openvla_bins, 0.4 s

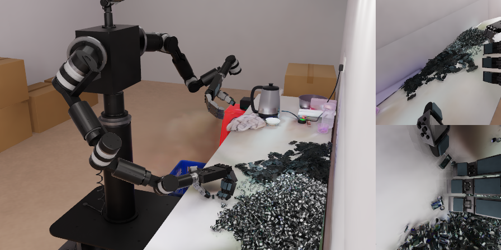R 117 309 1770, 10 97 24, -99 7 14, 22, tips -109 -67 129, -103 -104 127, -70 -111 123, -48 -130 116. L 236 -111 2266, 88 44 -18, -33 30 -90, 114, tips -112 41 144, -161 175 130, -136 197 130, -109 215 121. Camera 907, 0 -94 -34

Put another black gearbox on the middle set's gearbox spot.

128 121 125 127 127 131 49 128 127 127 127 127 127 127 126 129 127 126 129 128 128 128 128 128 128 255 128 128 128 128 128 128 128 128 128 128 128 128
